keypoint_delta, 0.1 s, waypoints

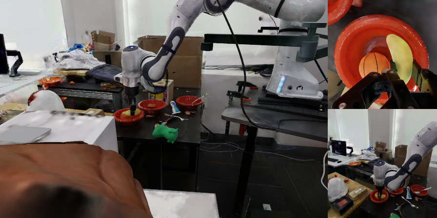R -167 473 1068, -5 98 19, 24 20 -95, 27. Camera 558, 0 39 92, 100 0 0

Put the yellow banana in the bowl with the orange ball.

R497498508507504476494494527
